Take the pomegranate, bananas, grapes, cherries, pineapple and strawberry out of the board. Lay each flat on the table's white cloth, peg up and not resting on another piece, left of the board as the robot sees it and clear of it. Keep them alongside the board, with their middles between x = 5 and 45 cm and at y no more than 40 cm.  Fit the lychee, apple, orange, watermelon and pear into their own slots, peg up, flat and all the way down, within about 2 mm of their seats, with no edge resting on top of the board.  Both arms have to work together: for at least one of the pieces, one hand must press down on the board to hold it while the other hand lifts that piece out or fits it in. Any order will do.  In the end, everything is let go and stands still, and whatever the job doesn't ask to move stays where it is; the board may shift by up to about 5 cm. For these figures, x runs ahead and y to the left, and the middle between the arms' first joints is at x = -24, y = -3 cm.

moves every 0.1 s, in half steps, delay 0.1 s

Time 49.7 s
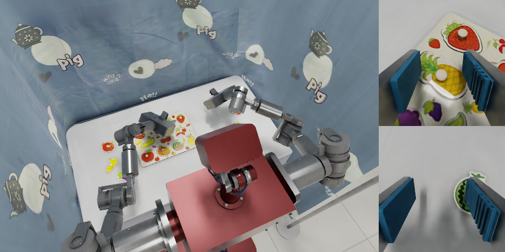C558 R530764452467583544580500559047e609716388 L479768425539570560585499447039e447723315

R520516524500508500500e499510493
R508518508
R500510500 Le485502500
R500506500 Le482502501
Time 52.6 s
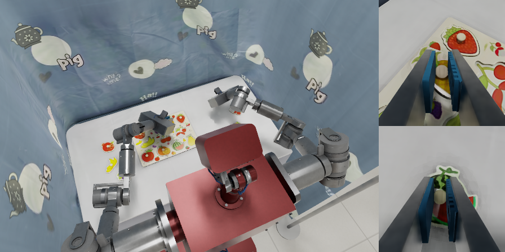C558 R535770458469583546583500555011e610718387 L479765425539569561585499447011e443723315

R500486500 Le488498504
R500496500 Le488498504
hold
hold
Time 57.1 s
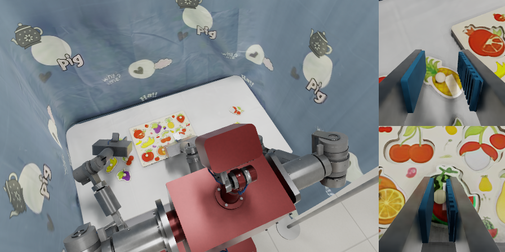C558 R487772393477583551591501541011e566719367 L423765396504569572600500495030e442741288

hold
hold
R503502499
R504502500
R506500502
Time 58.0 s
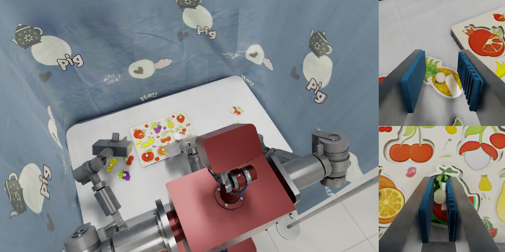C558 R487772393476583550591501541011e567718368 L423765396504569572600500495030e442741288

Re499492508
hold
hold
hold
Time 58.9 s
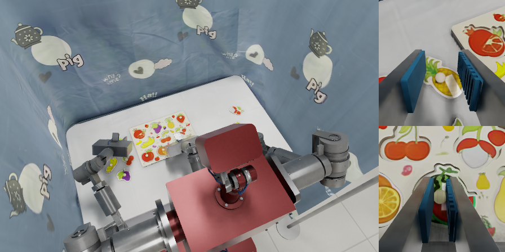C558 R488773393477583550591501540011e567718369 L423765396504569572600500495030e442741288

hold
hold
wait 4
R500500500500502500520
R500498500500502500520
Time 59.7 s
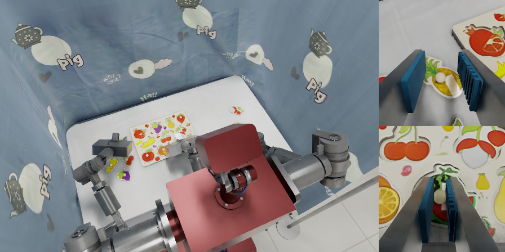C558 R488773394477583550591501540016e567718369 L423765396504569572600500495030e442741288

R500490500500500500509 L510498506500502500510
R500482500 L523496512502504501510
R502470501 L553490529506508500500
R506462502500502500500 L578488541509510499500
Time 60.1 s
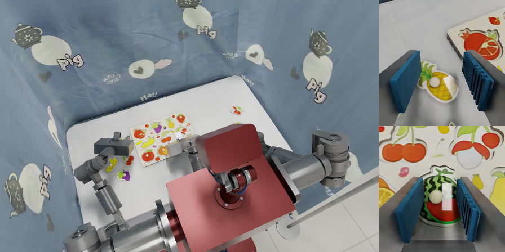C558 R489771394478583551592500540030e567717370 L426764398505569573600500493040e443740289

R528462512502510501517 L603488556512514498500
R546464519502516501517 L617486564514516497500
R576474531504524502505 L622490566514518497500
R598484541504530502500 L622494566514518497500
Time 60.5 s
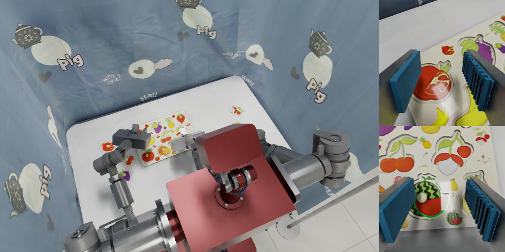C558 R496763397481583553595500533047e569717372 L448762410514562577598500483040e451738293

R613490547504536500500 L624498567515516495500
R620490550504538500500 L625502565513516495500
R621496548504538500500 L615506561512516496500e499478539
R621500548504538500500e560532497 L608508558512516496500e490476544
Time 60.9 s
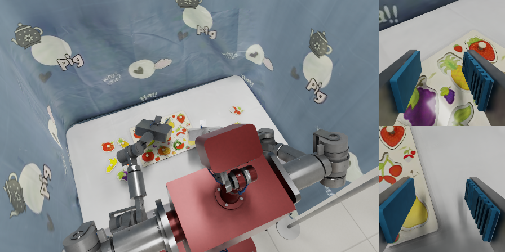C558 R520760407496581559600500507047e580721376 L475762424526553581595499470040e457734299

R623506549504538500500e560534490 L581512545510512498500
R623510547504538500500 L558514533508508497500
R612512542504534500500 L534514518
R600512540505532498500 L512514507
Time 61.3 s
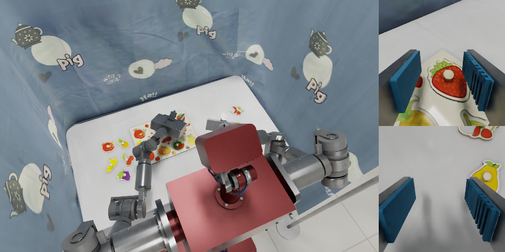C558 R545762417512579561598500480047e593726376 L490766432533548581593500462040e456730306

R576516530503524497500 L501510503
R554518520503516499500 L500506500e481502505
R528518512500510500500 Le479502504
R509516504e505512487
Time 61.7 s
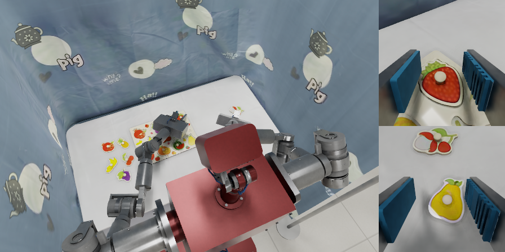C558 R560765423523577560593499464047e601728376 L492767433534547581592499462040e455729307

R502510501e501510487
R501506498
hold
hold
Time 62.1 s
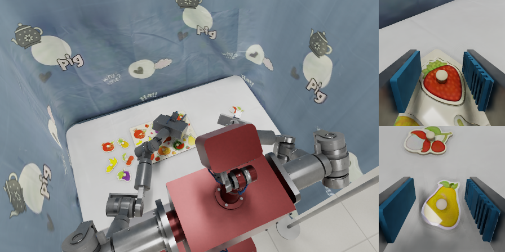C558 R562767423524577559593499463047e602729374 L492767433534547581592499462040e454730307

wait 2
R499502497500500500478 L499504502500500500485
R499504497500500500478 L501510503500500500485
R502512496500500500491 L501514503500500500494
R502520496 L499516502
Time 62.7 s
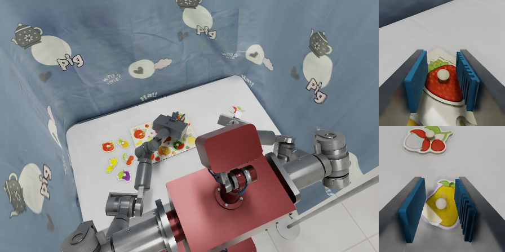C558 R562767423524577559593499463027e603730374 L491769433534547582593499462027e454729307

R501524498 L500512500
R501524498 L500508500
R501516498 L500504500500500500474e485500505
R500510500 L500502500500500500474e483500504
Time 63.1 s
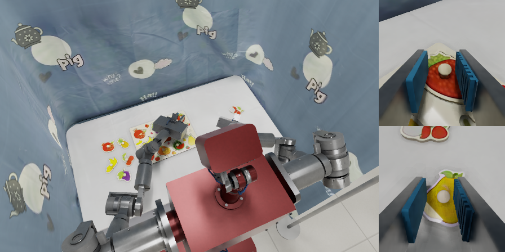C558 R561772422523577559593500463025e603731372 L492771433534547582593499462019e454729308

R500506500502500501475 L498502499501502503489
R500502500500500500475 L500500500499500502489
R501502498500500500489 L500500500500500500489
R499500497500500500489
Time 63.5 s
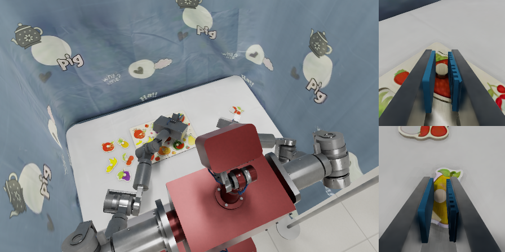C558 R561773422523577559593500463012e604731372 L492771433534547582592500462011e452729308

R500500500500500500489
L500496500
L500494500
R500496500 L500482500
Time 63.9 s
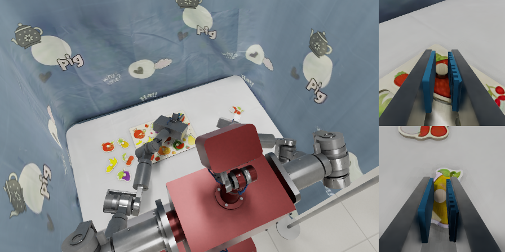C558 R561773422523577559593500463012e604731372 L492770434534546582592500462011e452729308

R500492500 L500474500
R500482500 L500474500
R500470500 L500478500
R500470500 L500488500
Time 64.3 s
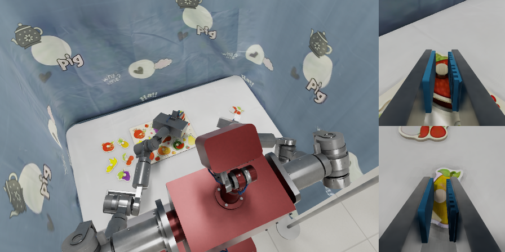C558 R561771422524577559593500463012e603731372 L492765434534546582592500462011e451729308

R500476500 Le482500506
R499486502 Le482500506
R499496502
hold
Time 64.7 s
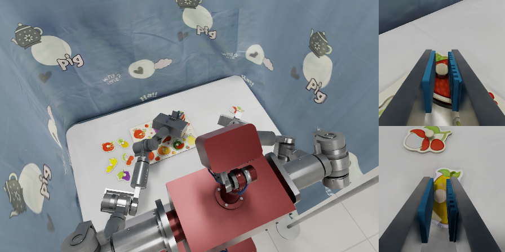C558 R562767423524577559593500463012e603730374 L491765433534547581592499462011e449729308

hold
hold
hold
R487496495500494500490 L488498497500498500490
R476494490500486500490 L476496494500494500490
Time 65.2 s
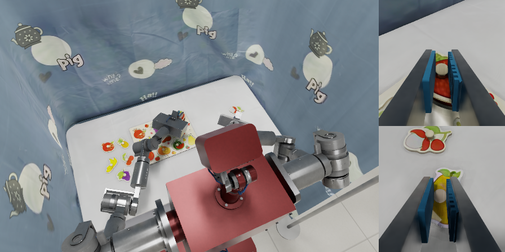C558 R561766422523577559593500464012e603730374 L491764433534547582592500462011e449730308

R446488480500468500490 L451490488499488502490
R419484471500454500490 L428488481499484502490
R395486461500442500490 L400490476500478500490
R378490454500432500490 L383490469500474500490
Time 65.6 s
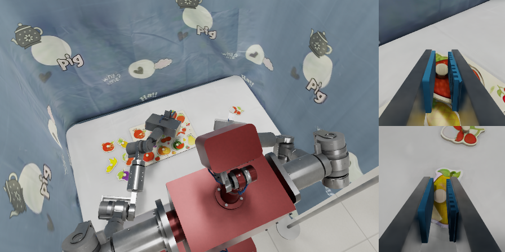C558 R548764417507577563599499490012e601729374 L479761431525546585596500472011e448733303

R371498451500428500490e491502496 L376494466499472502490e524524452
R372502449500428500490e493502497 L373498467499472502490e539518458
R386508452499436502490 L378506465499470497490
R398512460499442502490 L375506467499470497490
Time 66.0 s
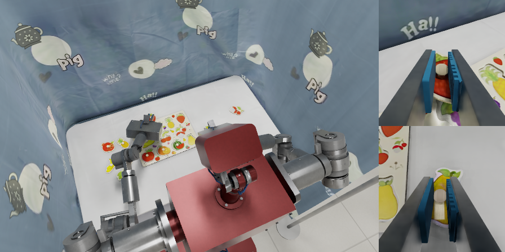C558 R521763407474577558591500542012e599728375 L452759424507546589600500492011e450738294

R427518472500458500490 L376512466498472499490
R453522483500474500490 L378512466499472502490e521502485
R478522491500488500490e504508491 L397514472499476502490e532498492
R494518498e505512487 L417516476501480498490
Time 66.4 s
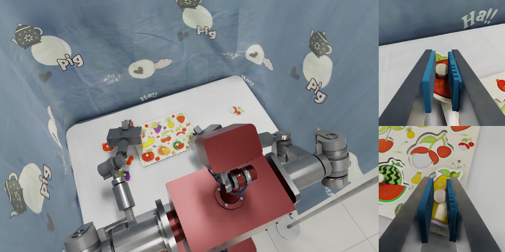C558 R506767401458577548575501566012e598727377 L426762417488547587599501513011e450740289

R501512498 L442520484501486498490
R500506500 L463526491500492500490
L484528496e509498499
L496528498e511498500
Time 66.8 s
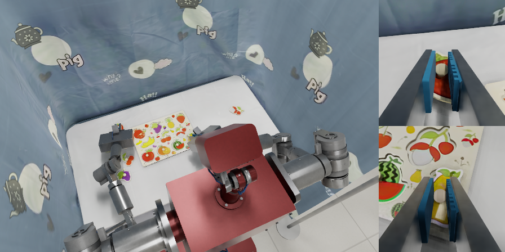C558 R506769401458577548575500566012e599728375 L415767414480547586598501522011e451740288

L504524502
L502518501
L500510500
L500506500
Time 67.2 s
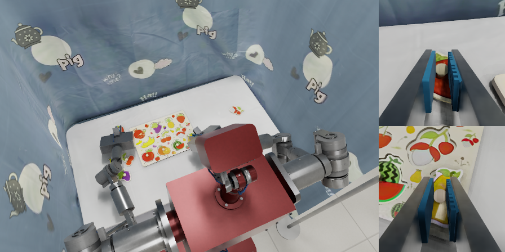C558 R506769401458577548575500566012e599728375 L415771414480547586597500522011e452740288

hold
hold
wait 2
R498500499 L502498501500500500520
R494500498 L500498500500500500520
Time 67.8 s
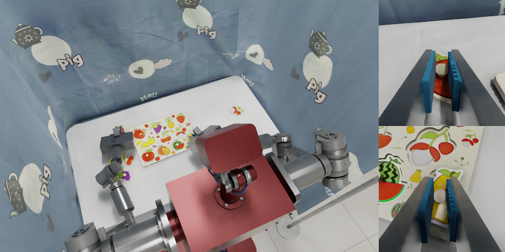C558 R506769401458577548575500566012e599728375 L415771414480547586597500522016e452740288

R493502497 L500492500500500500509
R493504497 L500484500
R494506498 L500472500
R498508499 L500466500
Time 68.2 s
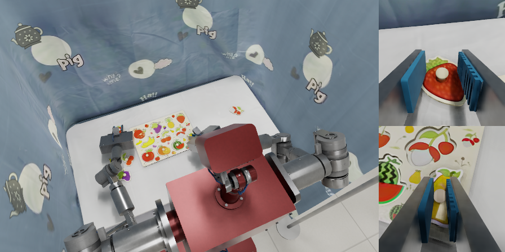C558 R505770401458577548575500566012e598728375 L415769414480547586598501522030e452740288

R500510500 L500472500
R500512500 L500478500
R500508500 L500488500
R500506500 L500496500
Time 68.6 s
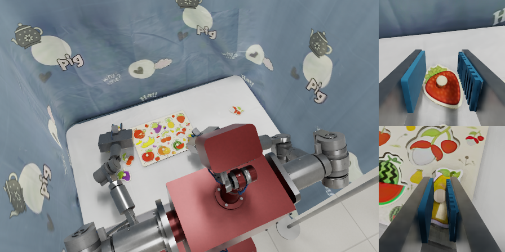C558 R505771401458577548575500566012e598728374 L415765414480547586598501522030e453740289

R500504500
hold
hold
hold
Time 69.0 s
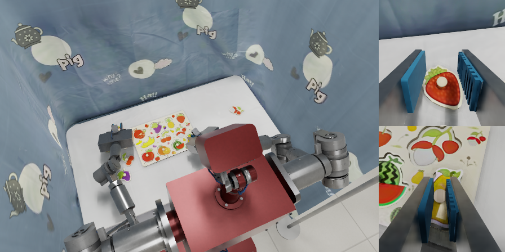C558 R504771401457576548575500566012e598729374 L415764414480547586598501522030e453739289

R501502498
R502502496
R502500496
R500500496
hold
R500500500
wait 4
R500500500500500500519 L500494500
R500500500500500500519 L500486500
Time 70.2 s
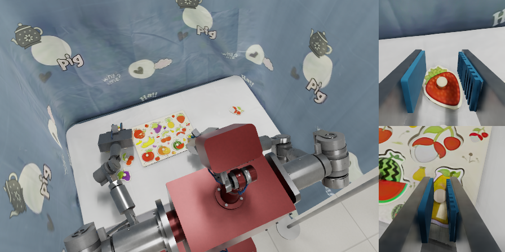C558 R504772400457577548575501566016e598729374 L415764414480547586598500522030e453739289

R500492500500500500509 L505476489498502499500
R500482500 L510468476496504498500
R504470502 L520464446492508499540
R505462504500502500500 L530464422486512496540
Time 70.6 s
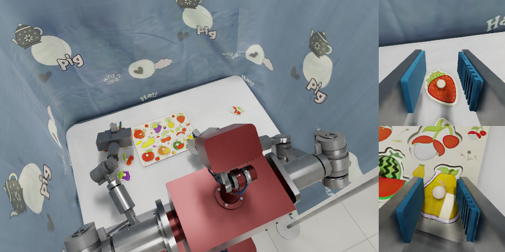C558 R505771400458577548575500566030e598728374 L416757410483548586598500520042e455739288

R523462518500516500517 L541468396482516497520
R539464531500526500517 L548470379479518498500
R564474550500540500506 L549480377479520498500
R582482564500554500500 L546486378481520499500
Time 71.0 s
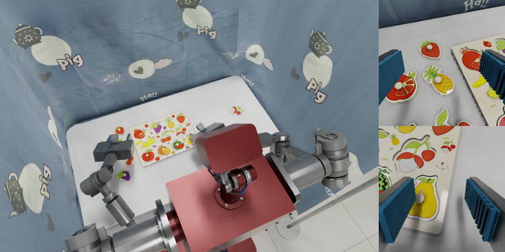C558 R512763405466577553584500554047e596727375 L425750388494560580600500508072e457741281

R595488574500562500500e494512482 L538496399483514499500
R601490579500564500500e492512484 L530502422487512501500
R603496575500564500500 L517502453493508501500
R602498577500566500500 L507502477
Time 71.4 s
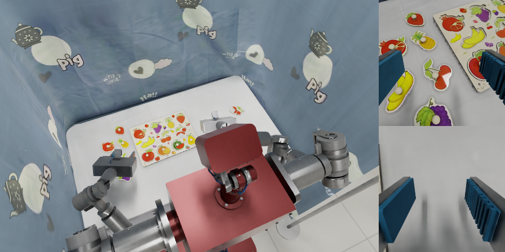C558 R533761421493577563599500511047e595728374 L433749368502568573600500497072e456743276

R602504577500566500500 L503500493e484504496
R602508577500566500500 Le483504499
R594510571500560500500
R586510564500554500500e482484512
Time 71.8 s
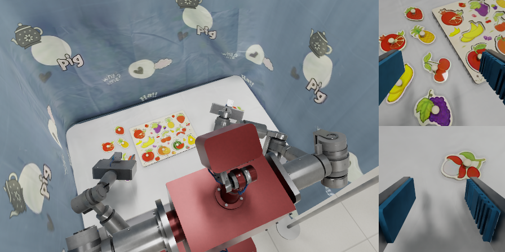C558 R555762438524577559593500462047e593726377 L433750366502569572600500497072e454744274

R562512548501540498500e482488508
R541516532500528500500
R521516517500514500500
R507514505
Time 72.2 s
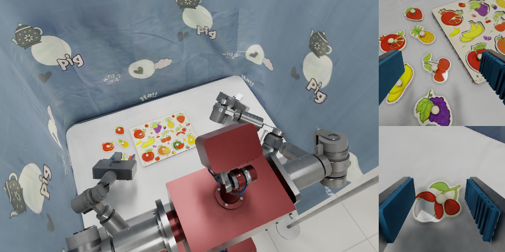C558 R567765447540577550579499438047e590723379 L433750366502569572600500497072e454744274

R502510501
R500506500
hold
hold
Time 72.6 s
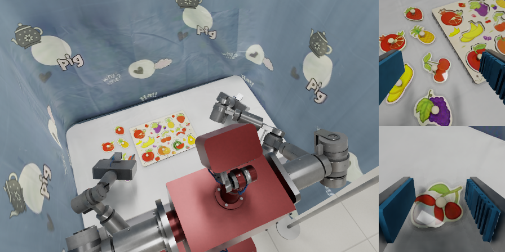C558 R568766447540577550578499438047e590723379 L433750366502569572600500497072e454744274

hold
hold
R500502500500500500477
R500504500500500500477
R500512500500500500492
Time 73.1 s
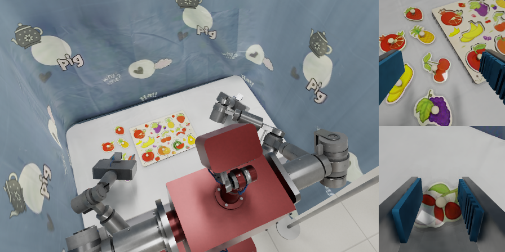C558 R568767447540577550578499438030e590723379 L433750366502569572600500497072e454744274

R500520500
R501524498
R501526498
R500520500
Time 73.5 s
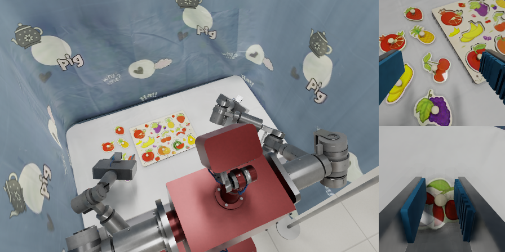C558 R568771447540577550578499438026e590724378 L433750366502569572600500497072e454744274

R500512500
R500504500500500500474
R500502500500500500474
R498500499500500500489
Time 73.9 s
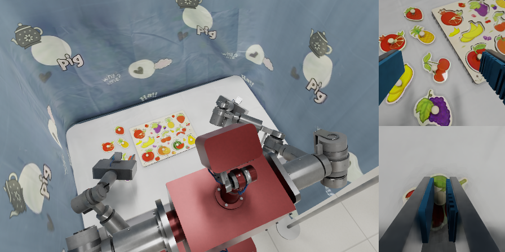C558 R568773447540577550578499438011e590725377 L433750366502569572600500497072e454744274

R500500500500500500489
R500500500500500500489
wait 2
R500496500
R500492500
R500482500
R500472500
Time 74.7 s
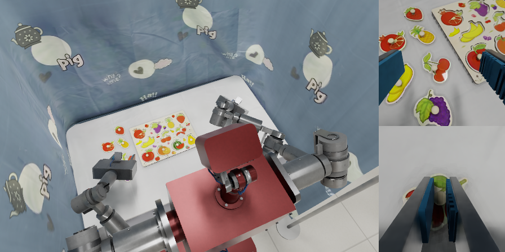C558 R567772447540577550578499438011e590725377 L433750366502569572600500497072e454744274

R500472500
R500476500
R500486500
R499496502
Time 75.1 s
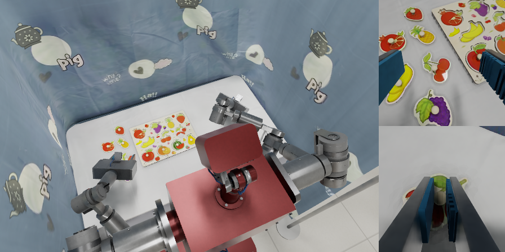C558 R567767447540577550578499438011e590724378 L433750366502569572600500497072e454744274

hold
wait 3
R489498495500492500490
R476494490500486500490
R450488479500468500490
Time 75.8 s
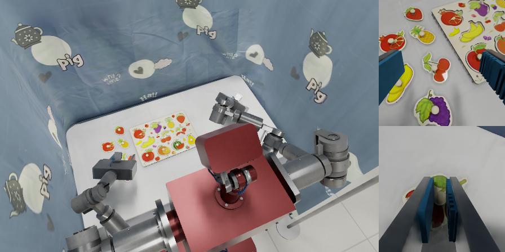C558 R565766447538577551581500441011e590724378 L433750366502569572600500497072e454744274

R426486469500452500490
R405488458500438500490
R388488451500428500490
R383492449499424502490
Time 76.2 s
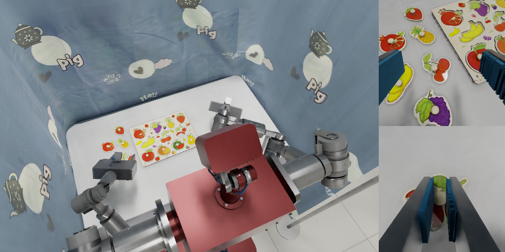C558 R547763439515577562597500477011e593727375 L433750366502569572600500497072e454744274

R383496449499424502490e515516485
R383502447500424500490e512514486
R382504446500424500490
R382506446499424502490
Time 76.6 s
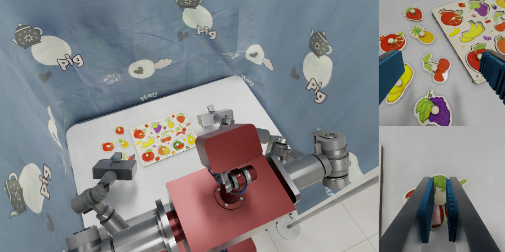C558 R522763427478578559594500535011e596729373 L433750366502569572600500497072e454744274

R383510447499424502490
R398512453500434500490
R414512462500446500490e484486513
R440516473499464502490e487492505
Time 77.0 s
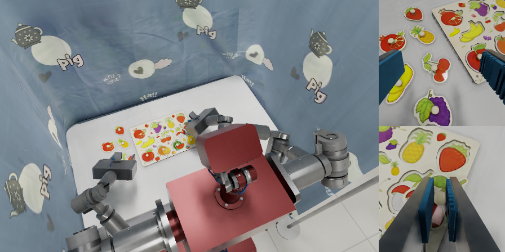C558 R499765417451577540563500578011e596726377 L433750366502569572600500497072e454744274

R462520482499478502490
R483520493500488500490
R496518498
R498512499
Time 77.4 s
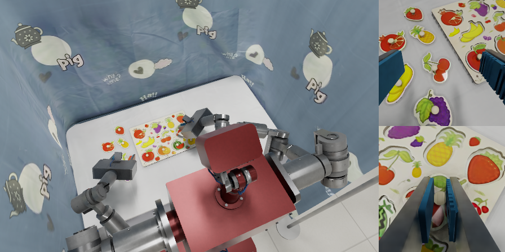C558 R492768414445577532551501586011e595725378 L433750366502569572600500497072e454744274

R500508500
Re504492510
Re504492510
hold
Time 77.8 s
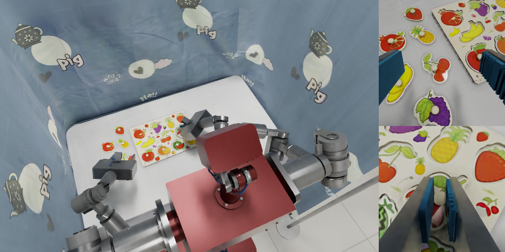C558 R491771413445577531550501586011e595725378 L433750366502569572600500497072e454744274

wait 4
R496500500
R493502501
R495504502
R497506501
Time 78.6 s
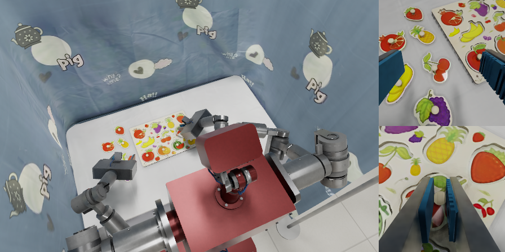C558 R492771415445577532551501586011e595725379 L433750366502569572600500497073e454744274

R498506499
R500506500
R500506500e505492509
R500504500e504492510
